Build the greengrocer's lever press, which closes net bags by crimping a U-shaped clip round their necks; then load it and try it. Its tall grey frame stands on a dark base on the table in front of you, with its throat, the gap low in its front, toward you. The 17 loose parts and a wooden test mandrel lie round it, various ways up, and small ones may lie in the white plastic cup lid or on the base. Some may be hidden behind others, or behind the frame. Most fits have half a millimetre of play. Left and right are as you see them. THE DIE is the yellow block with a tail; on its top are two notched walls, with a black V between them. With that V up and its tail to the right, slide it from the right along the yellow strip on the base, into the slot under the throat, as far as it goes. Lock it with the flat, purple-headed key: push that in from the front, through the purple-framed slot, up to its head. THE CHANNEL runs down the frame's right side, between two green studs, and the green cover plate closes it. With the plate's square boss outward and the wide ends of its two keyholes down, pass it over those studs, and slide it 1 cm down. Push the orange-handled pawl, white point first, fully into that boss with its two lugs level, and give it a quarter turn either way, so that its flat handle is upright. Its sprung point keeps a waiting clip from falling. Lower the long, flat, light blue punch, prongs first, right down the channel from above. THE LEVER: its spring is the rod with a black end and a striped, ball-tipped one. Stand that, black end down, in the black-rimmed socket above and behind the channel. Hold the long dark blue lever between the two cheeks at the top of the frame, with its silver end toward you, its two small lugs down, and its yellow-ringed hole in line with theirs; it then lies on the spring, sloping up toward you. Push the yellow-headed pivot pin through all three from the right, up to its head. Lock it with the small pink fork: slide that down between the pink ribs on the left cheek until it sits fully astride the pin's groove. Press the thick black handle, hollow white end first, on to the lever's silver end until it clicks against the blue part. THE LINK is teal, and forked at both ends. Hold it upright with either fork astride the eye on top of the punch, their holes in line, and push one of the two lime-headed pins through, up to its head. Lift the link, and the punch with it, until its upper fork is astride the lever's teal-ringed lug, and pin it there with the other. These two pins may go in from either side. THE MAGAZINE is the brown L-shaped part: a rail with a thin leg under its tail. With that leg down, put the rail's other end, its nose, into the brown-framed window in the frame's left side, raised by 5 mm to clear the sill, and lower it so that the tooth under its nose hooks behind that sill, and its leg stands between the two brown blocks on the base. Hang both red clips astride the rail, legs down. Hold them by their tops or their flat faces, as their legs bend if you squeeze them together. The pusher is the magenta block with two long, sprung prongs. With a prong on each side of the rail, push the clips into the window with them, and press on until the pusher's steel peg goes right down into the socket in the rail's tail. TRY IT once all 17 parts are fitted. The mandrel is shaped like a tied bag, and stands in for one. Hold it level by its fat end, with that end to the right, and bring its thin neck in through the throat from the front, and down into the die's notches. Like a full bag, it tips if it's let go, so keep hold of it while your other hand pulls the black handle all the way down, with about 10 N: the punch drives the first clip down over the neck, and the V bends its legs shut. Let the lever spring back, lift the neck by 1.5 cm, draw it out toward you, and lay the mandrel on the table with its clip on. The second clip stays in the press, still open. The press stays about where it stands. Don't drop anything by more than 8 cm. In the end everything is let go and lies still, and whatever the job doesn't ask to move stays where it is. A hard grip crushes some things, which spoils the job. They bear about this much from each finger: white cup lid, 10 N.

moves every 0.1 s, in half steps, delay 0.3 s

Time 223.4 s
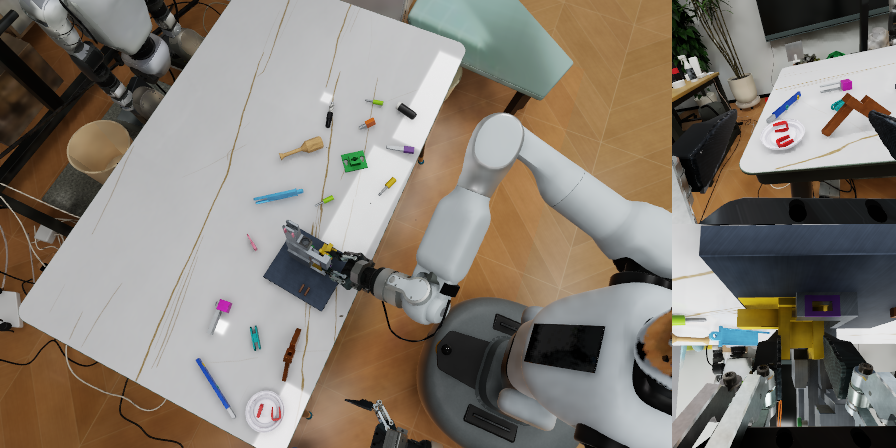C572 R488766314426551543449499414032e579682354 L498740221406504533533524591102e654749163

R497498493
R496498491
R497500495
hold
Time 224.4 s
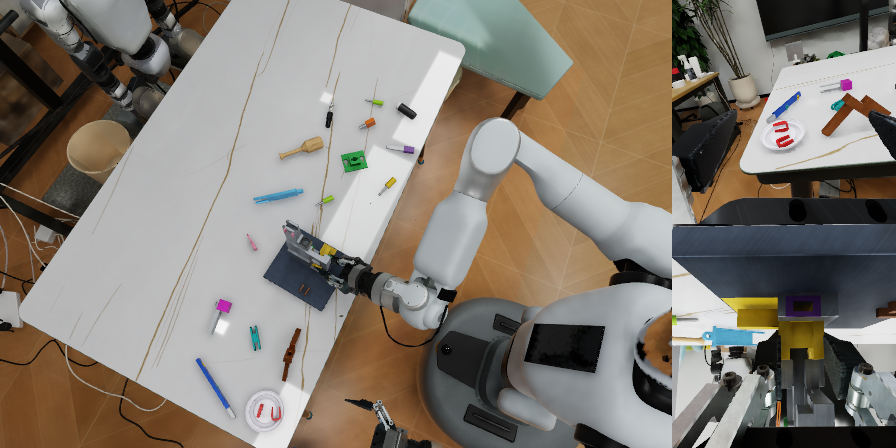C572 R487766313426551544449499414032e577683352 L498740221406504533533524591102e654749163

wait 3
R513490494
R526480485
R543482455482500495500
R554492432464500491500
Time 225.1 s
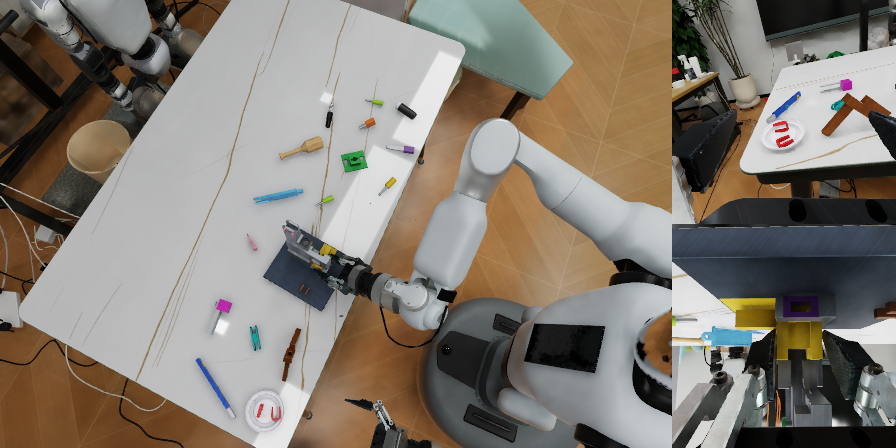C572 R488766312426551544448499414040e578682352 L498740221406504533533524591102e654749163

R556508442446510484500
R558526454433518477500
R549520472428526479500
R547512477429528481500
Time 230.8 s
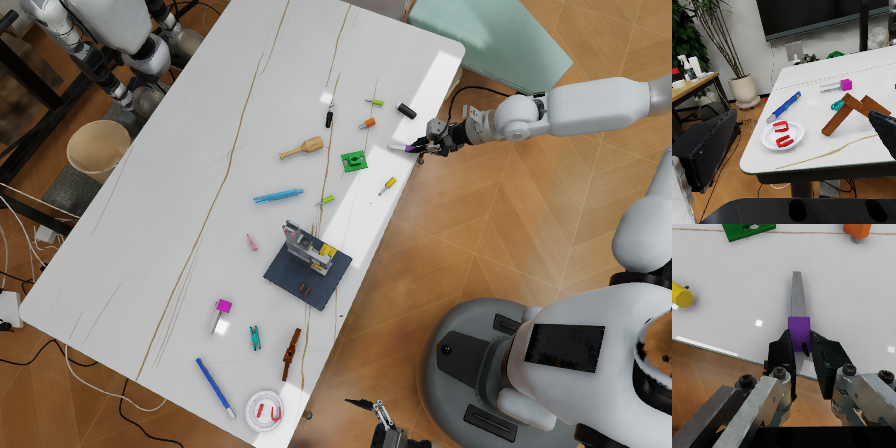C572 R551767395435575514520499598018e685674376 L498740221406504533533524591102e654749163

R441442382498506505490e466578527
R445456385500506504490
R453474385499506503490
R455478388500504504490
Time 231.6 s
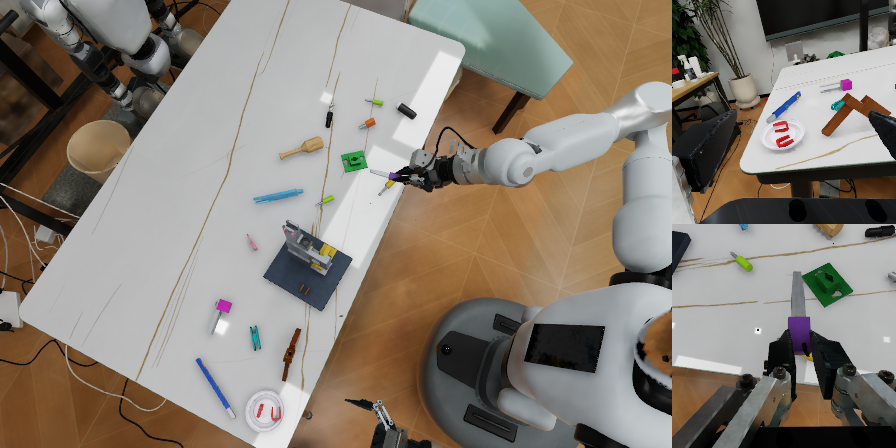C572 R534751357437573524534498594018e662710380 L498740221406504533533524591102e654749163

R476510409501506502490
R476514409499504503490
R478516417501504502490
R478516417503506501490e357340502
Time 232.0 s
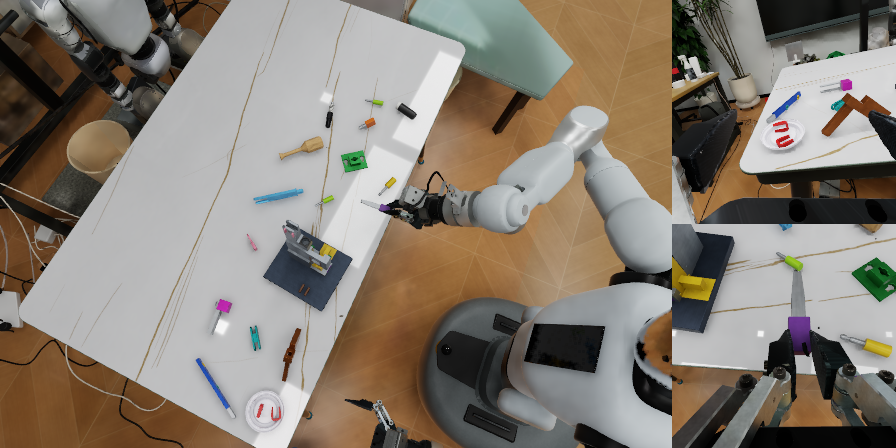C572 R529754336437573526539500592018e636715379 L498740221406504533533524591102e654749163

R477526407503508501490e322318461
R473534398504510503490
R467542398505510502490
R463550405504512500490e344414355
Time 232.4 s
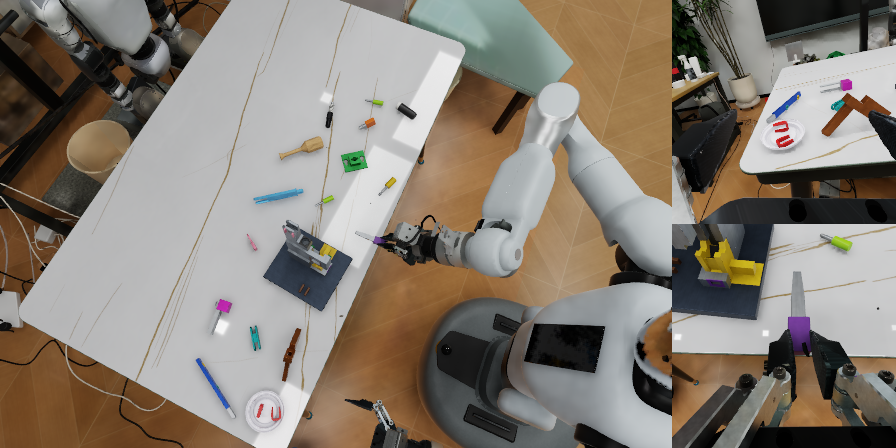C572 R526758318438573528543502590018e611696375 L498740221406504533533524591102e654749163

R446538448503514501490e404456393
R432524484502512504490
R443512512500508504490
R463504511
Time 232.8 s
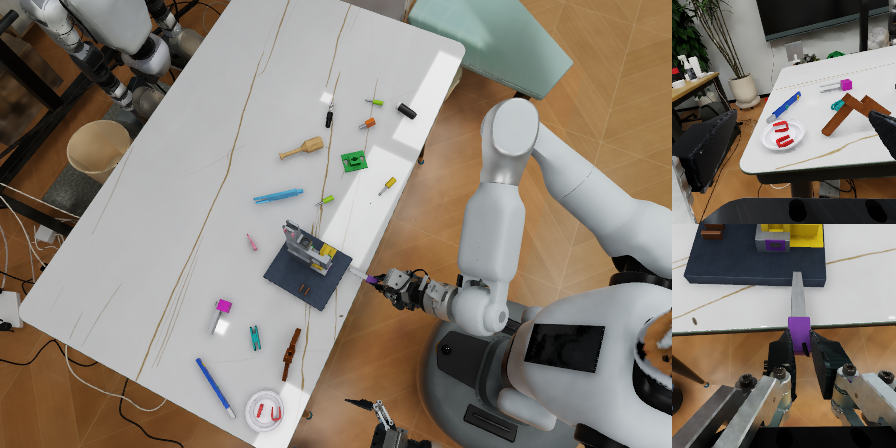C572 R519768298440573533549500587018e581677356 L498740221406504533533524591102e654749163

R481498511e500478496
R491496504e497476490
R494494501
R496496500
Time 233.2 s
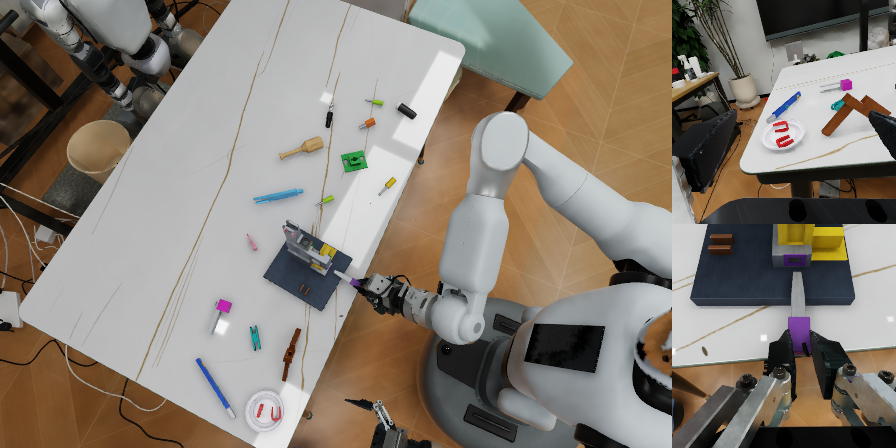C572 R512771301441572535552501586018e577676351 L498740221406504533533524591102e654749163

R497496499
R497496499
R497498499
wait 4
R498498496
R495498498
R491500500
R490500503e497478490
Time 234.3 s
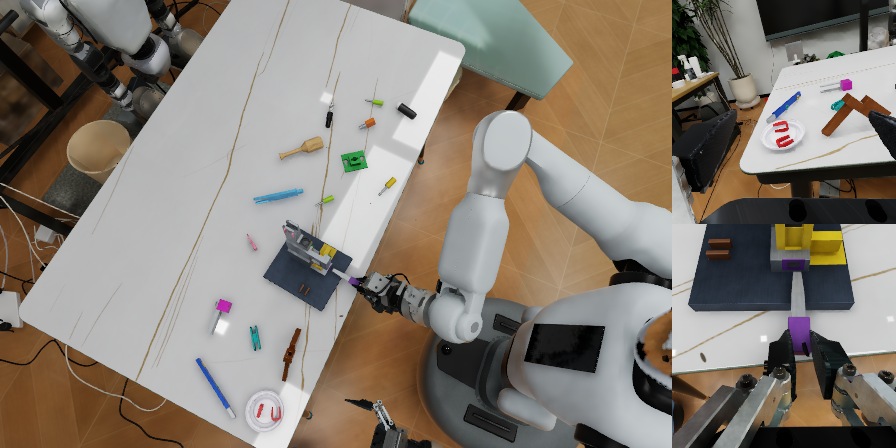C572 R511770301440572535552501585018e577673350 L498740221406504533533524591102e654749163

R491500504e497474490
R491496509
R495502509
R496504506
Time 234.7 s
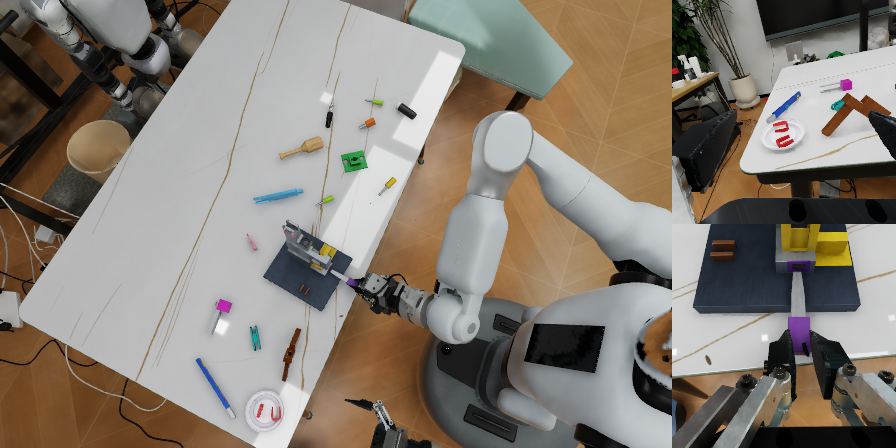C572 R509770300440572535552501586018e577672349 L498740221406504533533524591102e654749163

R494502505
R491502504e499488494
R491500504e500484496
R493496503
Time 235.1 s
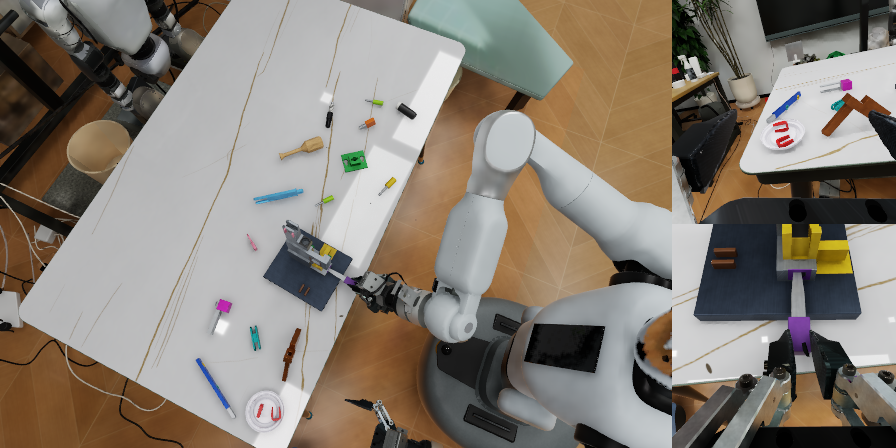C572 R508770301440572535552501585018e577670348 L498740221406504533533524591102e654749163

R495496504
R495498507
R493500508
R492500506
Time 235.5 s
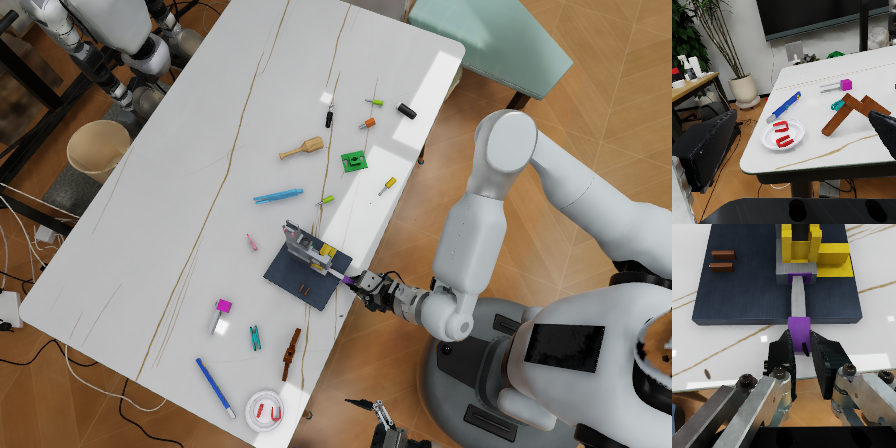C572 R507770302441572535552501585018e577669348 L498740221406504533533524591102e654749163

R494500505
R495500504
R495500504
R495500504
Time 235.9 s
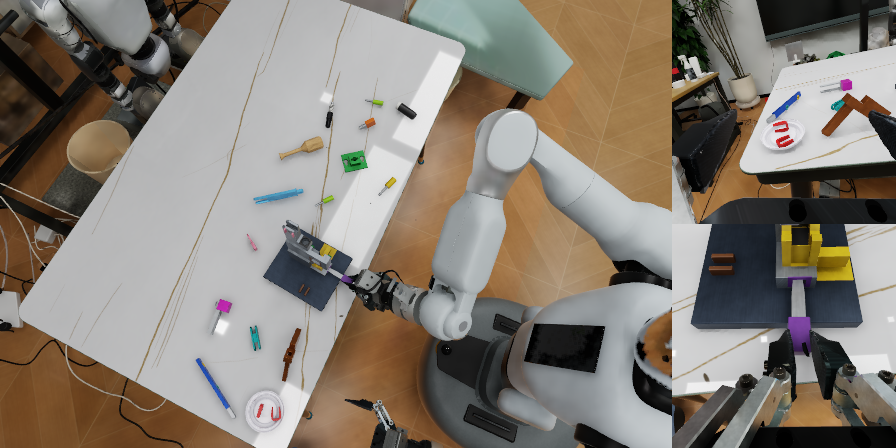C572 R506770302440572536552501585018e577669348 L498740221406504533533524591102e654749163

R500500500
hold
hold
hold
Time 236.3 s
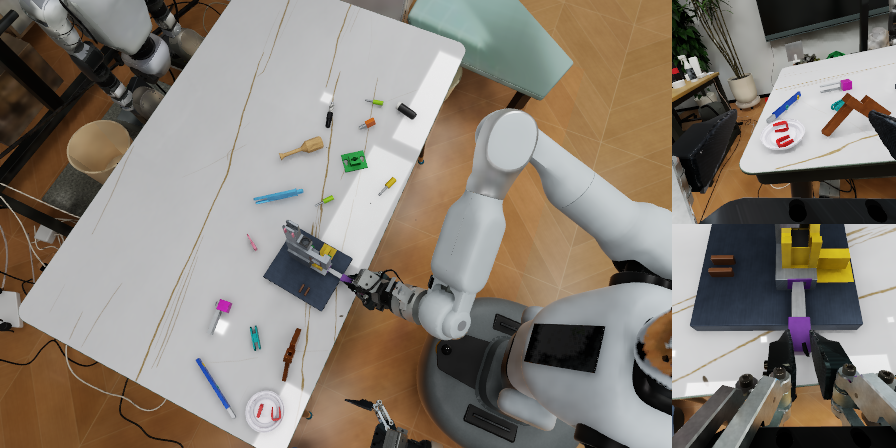C572 R506770303440572536552501585018e577669348 L498740221406504533533524591102e654749163

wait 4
R493500503
R488500508
R485500510
R485500510
R500500500
R500500500
hold
hold
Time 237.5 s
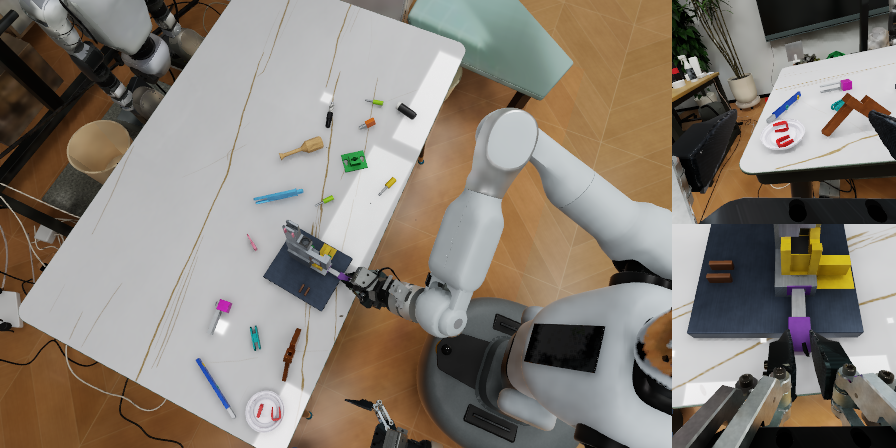C572 R504770304440572536552501585018e577669349 L498740221406504533533524591102e654749163

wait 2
R499500503
R495502504
R494504505
R493502503
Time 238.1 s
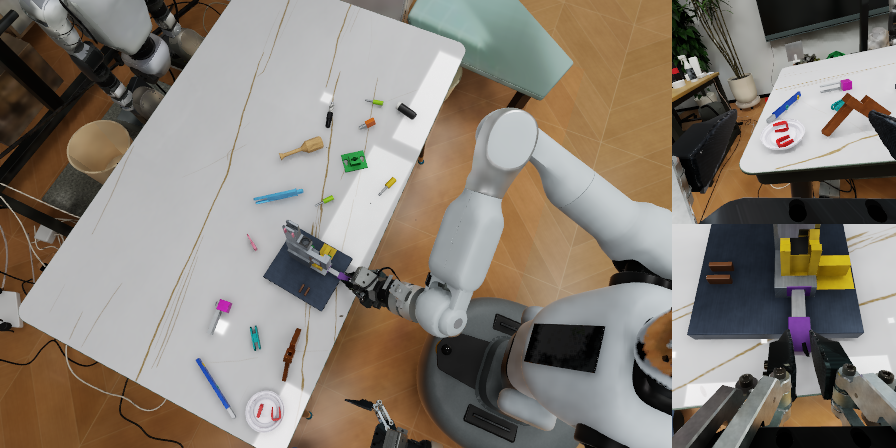C572 R504770304440572536552501586018e577669349 L498740221406504533533524591102e654749163

R494502501
R494500501
R496498500e499490494
R496498502e500488496
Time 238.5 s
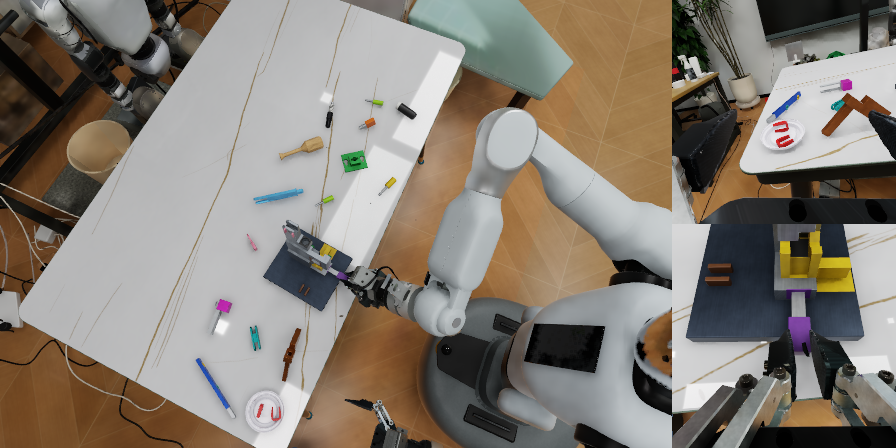C572 R503770304440572536552501585018e577669349 L498740221406504533533524591102e654749163

R497498504
R497500504
R497502504
R495502504
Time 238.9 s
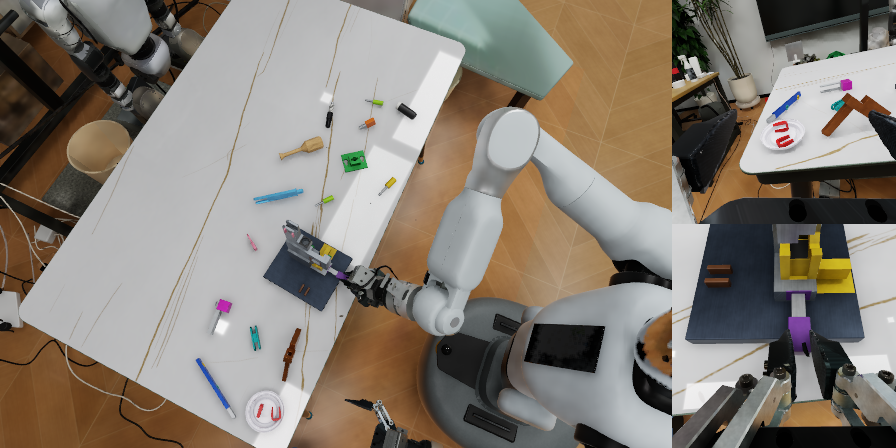C572 R503770304441572535552501586018e577668348 L498740221406504533533524591102e654749163

R495502503
R494502501
R494500501
R496498500
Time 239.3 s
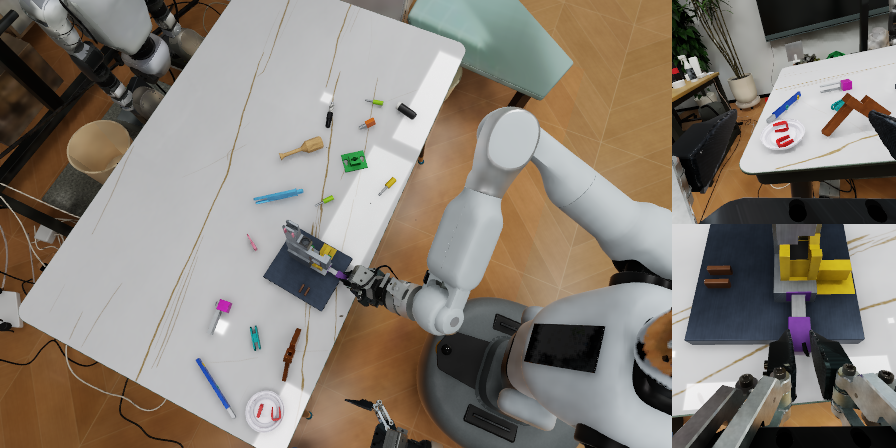C572 R503770305440572536552501585018e577668348 L498740221406504533533524591102e654749163

R496498500
R496498502
R495498503
R495500503
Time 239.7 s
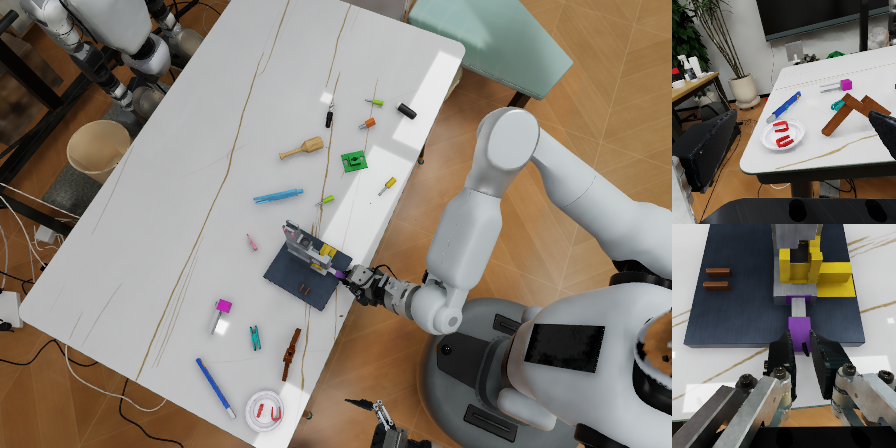C572 R502770305440572536552501585018e577668348 L498740221406504533533524591102e654749163

R495500503
R495500503
R494502501
R494500501
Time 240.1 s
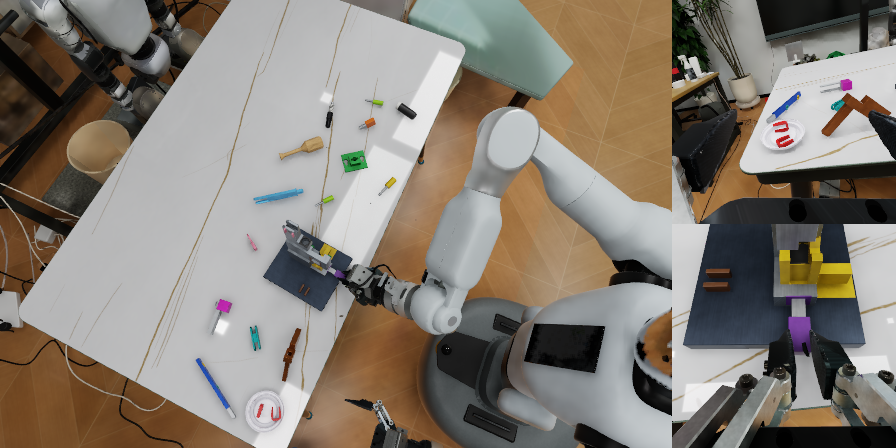C572 R502770305440572536552500586018e577668349 L498740221406504533533524591102e654749163

R496500500
R496498500
R496498500
R496498502
R496498502
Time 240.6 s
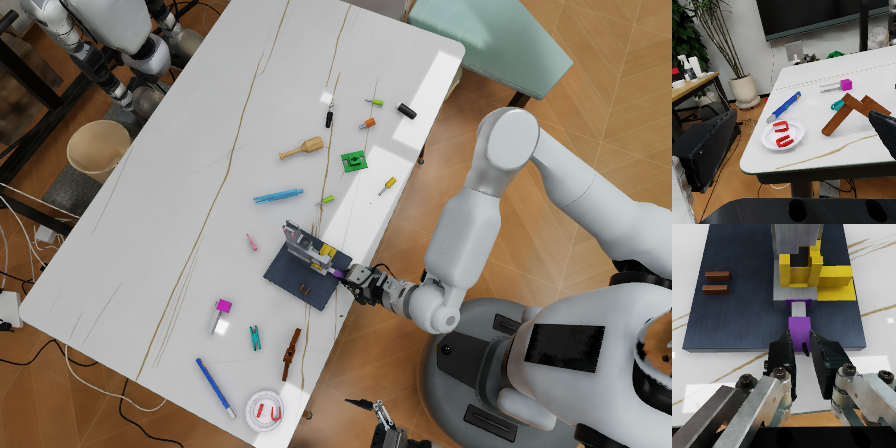C572 R501770306440572536552501585018e578668349 L498740221406504533533524591102e654749163

R496500502
R496500502
R496500500
R496500500
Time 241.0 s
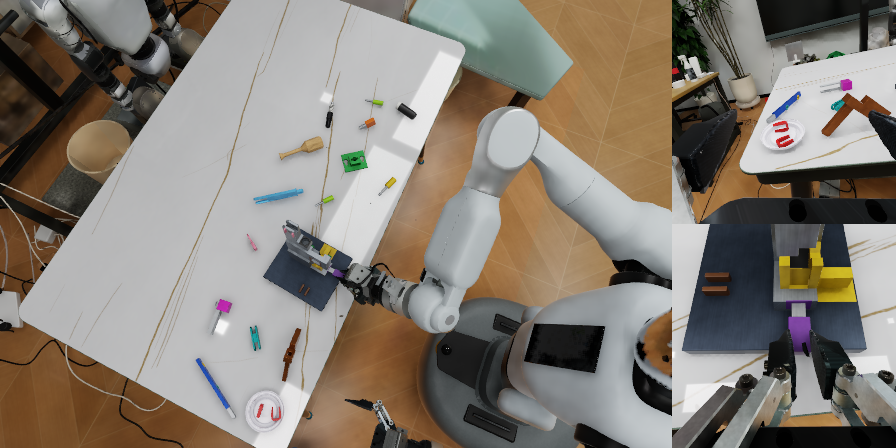C572 R501770306440572536552501585018e578668349 L498740221406504533533524591102e654749163

R496500502
hold
R500500500
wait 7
R496500502
R494500505
R490500507
R488500508
R490500507
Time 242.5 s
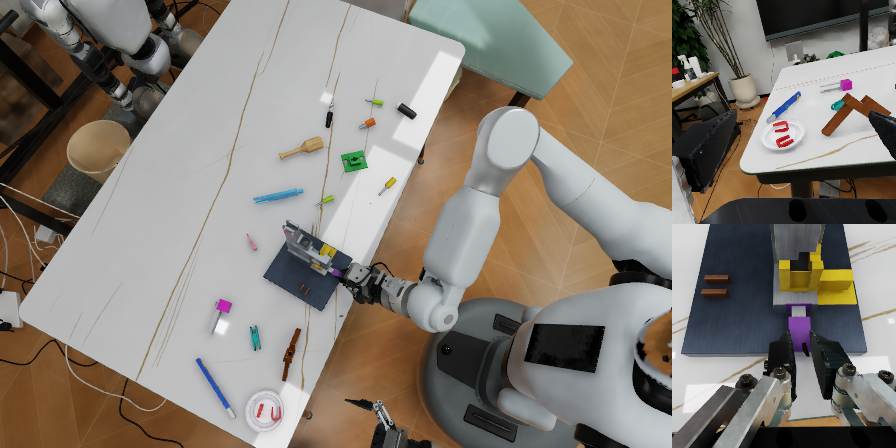C572 R500770306440572535552501586018e578668349 L498740221406504533533524591102e654749163

R494500505
R494500505
R494500505
R495500504
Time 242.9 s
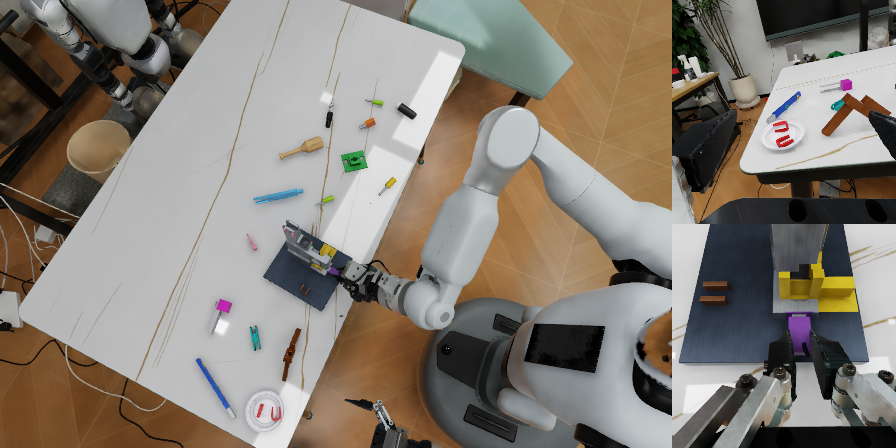C572 R498770307440572535552501586018e578668349 L498740221406504533533524591102e654749163

R496500502
R500500500
hold
hold
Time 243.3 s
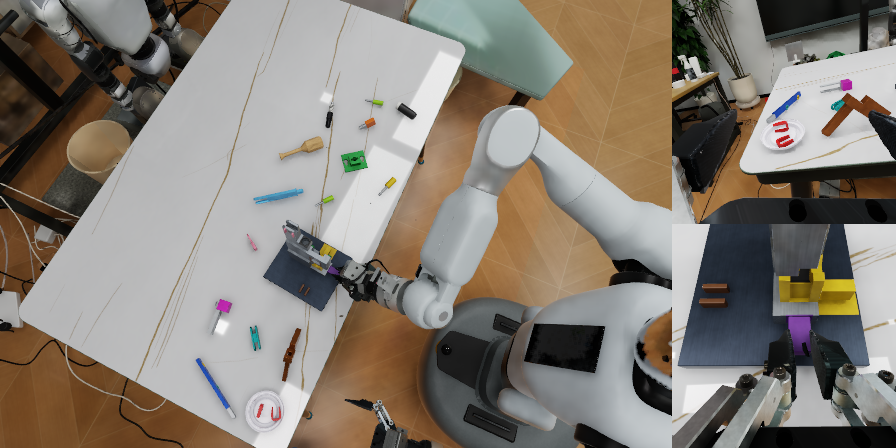C572 R498770308440572535552501586018e578668350 L498740221406504533533524591102e654749163

hold
R500500500500500500514
R500500500500500500509
R500500500500500500507
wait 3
R512488497
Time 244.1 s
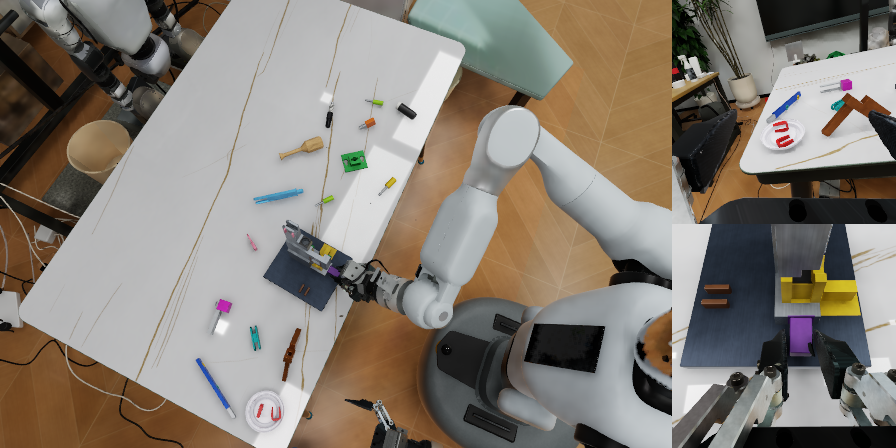C572 R498770307440572535551501586026e579668350 L498740221406504533533524591102e654749163

R522476490
R535468508500490504500
R542470533501480506500
R538498584503474505505
R522518614502470508505
R525526639502476508508e656524612
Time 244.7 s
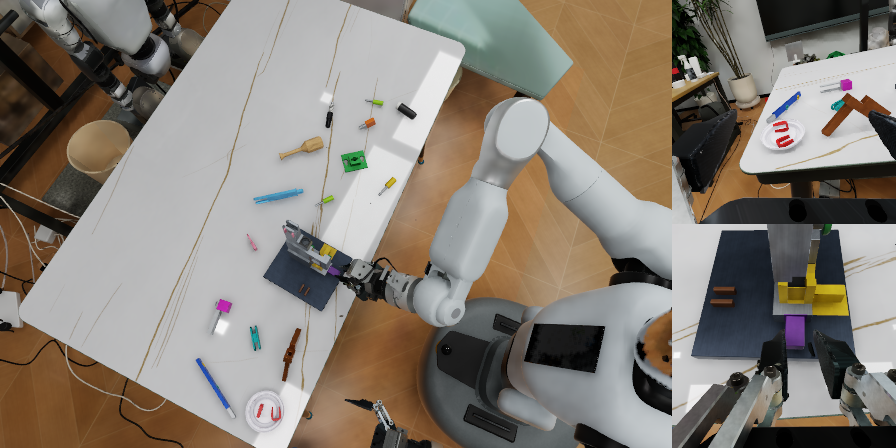C572 R503764310436570532546502589026e587665357 L498740221406504533533524591102e654749163

R527516635501476506506e668532595
R534508635501478506509
R535498637502478508506
R539492637502478508509
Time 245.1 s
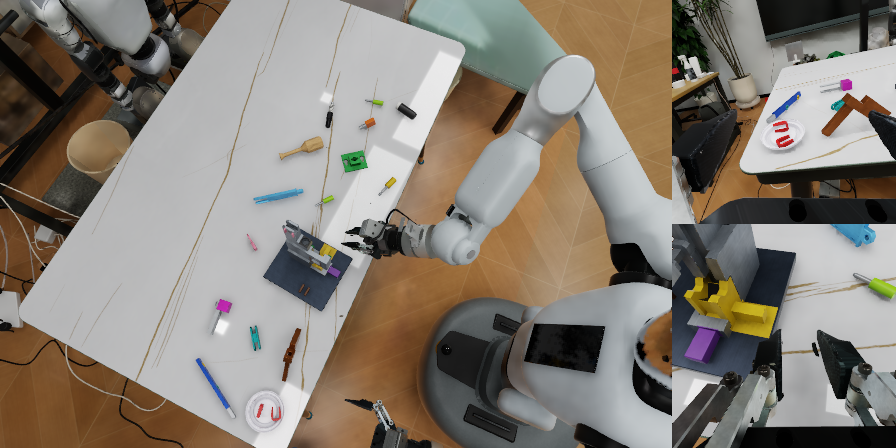C572 R506766338425564516523504597035e620667377 L498740221406504533533524591102e654749163

R543488641502478508506e676556515
R549484639502478508509e666570500
R552482641502480508506
R548486632502474513500
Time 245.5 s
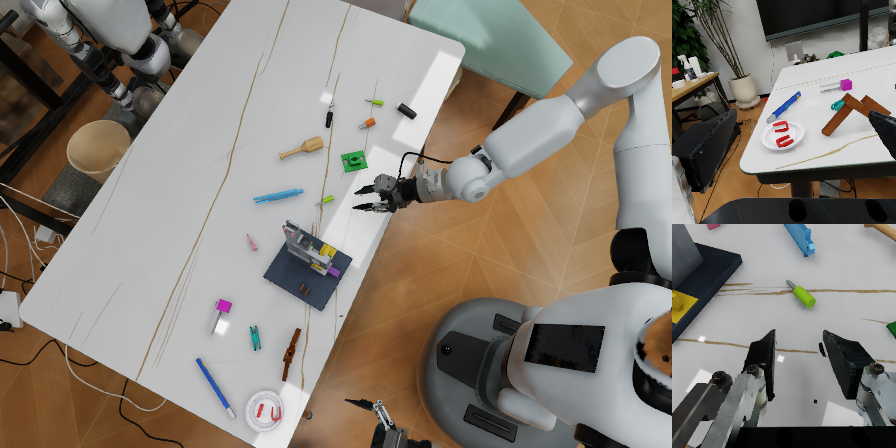C572 R514764363419559501503504600045e652674383 L498740221406504533533524591102e654749163

R548496632502472513500
R518524598503480507500
R480536561503486505500
R472536516501490502500e435490513
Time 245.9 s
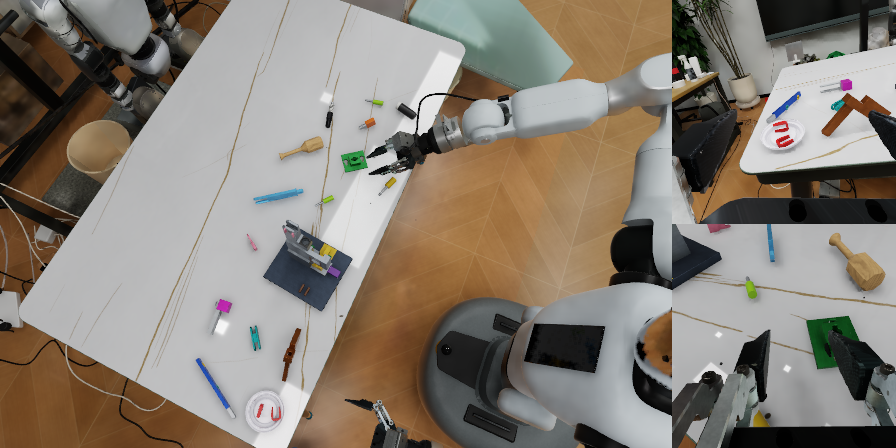C572 R523761383416552484483503598049e667681383 L498740221406504533533524591102e654749163

R480528514e466504508
R490514503
R495502498
hold
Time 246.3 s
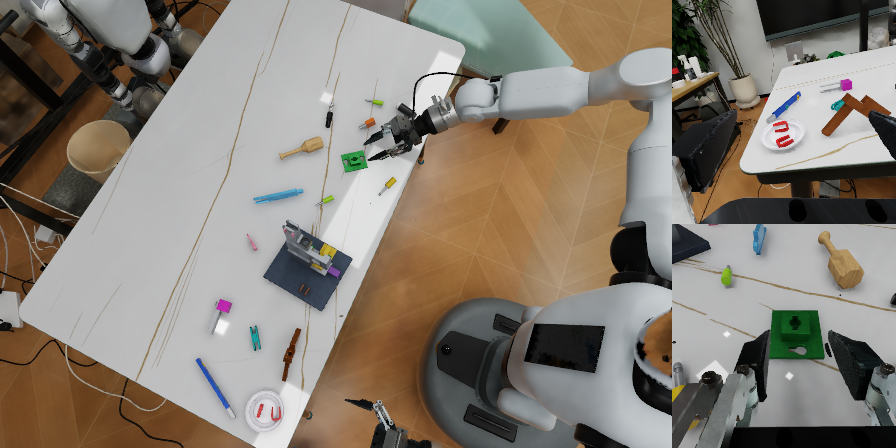C572 R518767390416550480477501597049e660680384 L498740221406504533533524591102e654749163

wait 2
R488510493
R473520486
R467524482
R466522490
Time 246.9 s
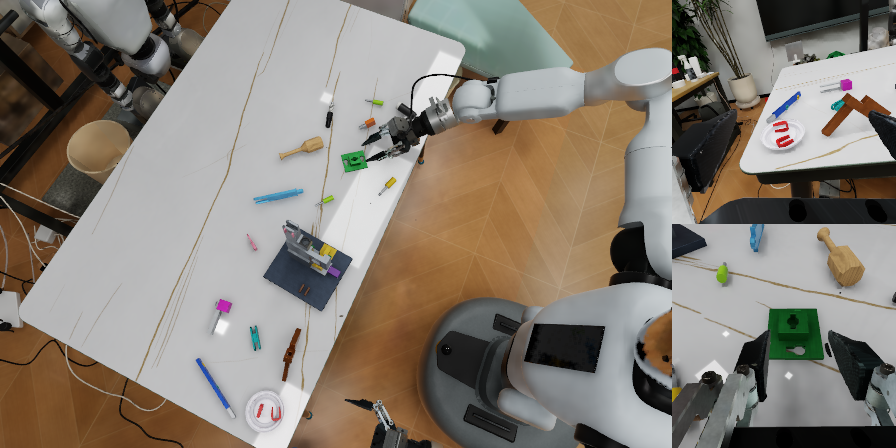C572 R517767390416550480478501597049e657680385 L498740221406504533533524591102e654749163

R473518495
R480512496
R491508500502502499460
R497502499502500499460
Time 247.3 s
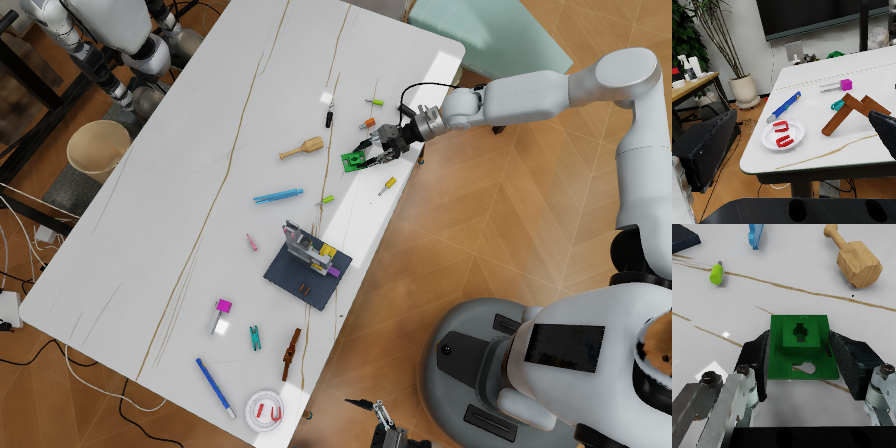C572 R510772387416550479477501597049e650680385 L498740221406504533533524591102e654749163

R500500496500498500461
R501500497500498500472
R499500498500500500472
R499500498500500500472
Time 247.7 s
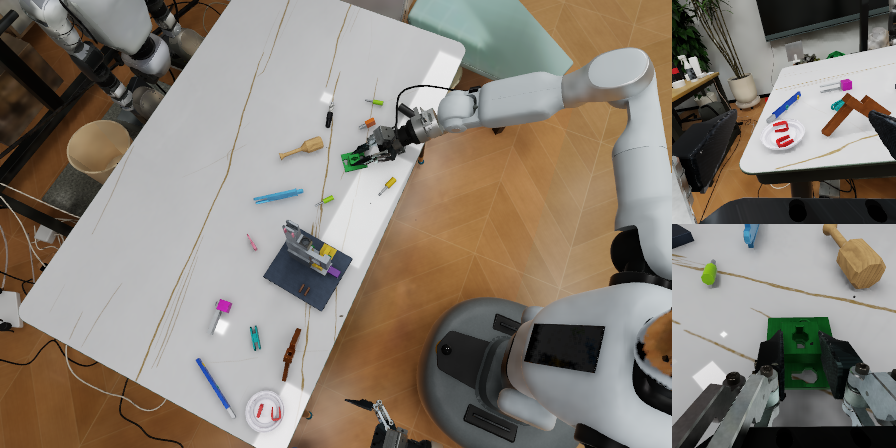C572 R509773387416550480478501597029e648680385 L498740221406504533533524591102e654749163

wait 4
R499480498
R499462498
R489436472478508504490
R479426443454518506490
R474454404438522510490
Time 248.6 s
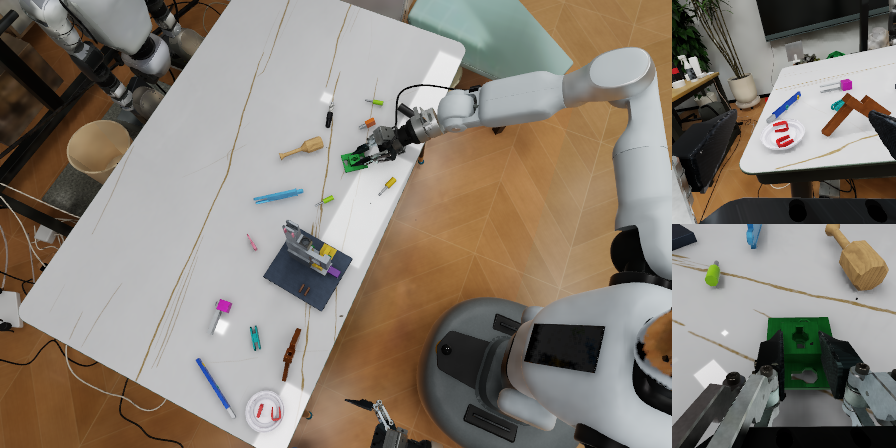C572 R509769386416551480477501597029e649679385 L498740221406504533533524591102e654749163

R470484381430526511490
R481512378426526507490e486548502
R486508383427524509490e481554502
R489498399425526510490
